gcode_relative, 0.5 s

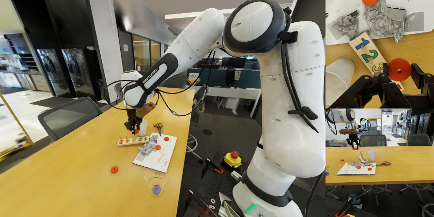R 600 132 151, 3 -3 -100, -25 97 -3, 37. Camera 106 448 565, 60 -68 -43, -75 -66 0

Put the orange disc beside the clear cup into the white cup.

G91 G1 X37.5 Y-44.9 Z-0.4 A0.2 B0.4 C-3.1 S0.0
